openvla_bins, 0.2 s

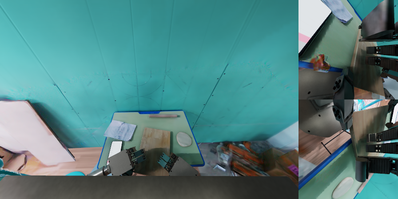R 109 392 576, -21 52 83, 34 83 -43, 54, tips -58 -59 141, -73 -122 139, -48 -138 137, -5 -90 64. L -75 370 602, 29 57 77, 62 -72 30, 53, tips -56 79 131, -65 137 125, -44 165 129, -11 105 33. Base. Camera 704, 0 -75 -66

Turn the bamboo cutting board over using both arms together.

126 129 127 128 128 129 113 128 128 128 128 128 128 128 128 128 128 128 128 129 130 126 127 128 128 109 128 128 128 128 128 128 128 128 128 128 128 128 128 128 128
